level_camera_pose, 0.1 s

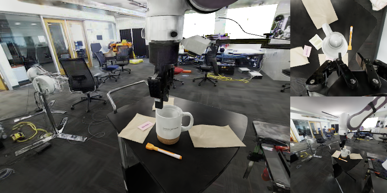R 42 182 359, -2 100 2, -45 1 -89, 44. Camera 349, -2 41 91, 100 5 0
R510545340498600502455501411044

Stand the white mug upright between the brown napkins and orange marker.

R512542339501600501455501411045
